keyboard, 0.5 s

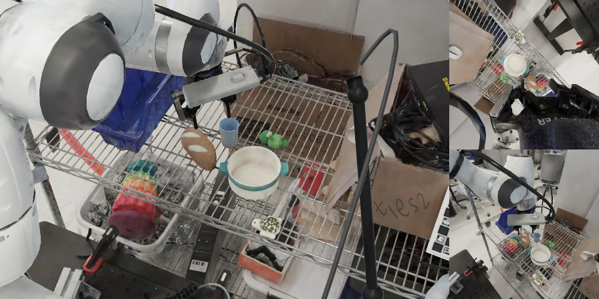R -33 836 874, 8 99 6, -93 10 -35, 68. Camera 1079, 0 73 69, 100 1 0

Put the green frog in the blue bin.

> d31 f32 w30 q8 x1
